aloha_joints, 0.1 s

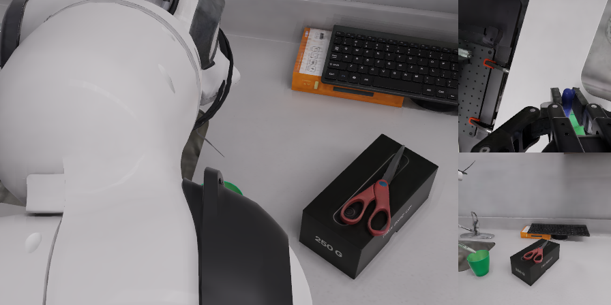R joints -1 -23 13 -142 16 110 78, 366 125 179, -17 15 -97, 96 27 -13, 14. Camera -196 -78 885, 65 11 -75, 17 -99 0
[-0.021, -0.409, 0.222, -2.472, 0.284, 1.926, 1.365, 0.17]

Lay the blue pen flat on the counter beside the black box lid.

[-0.022, -0.453, 0.377, -2.565, 0.205, 2.055, 1.665, 0.00]
